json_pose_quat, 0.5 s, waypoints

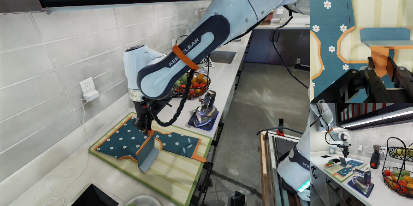R 585 145 153, -3 2 -100, 5 100 2, 25. Camera 301 537 603, 43 -72 -54, -88 -47 -7
{"arm": {"position": [0.585, 0.145, 0.153], "rotation": [0.015, -0.024, -1.000, -0.012], "gripper": 0.025}}

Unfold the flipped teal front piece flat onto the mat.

{"arm": {"position": [0.452, 0.147, 0.113], "rotation": [0.003, -0.025, -1.000, -0.001], "gripper": 0.000}}
